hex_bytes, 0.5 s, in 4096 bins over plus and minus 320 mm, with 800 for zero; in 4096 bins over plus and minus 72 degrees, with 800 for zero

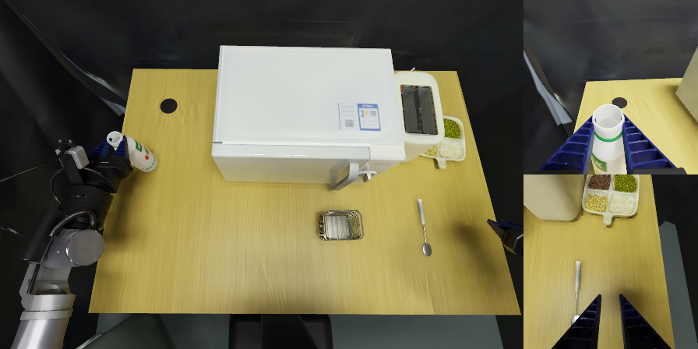R 577 599 56, 1 82 58, 100 0 -2, 25. L -366 567 262, 3 21 98, 100 0 -3, 33. Camera 750, 0 96 28, 100 0 0

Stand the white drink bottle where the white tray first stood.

800800800800800800C0D8797FF7E98017FF804B68
